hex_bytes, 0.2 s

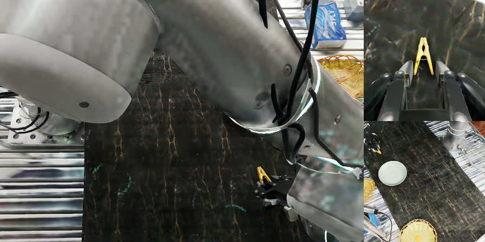R 238 828 137, -16 90 40, 93 0 36, 32. Camera 842, 2 94 35, 100 -2 0

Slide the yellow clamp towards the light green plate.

7FB7FE802800800800FF7
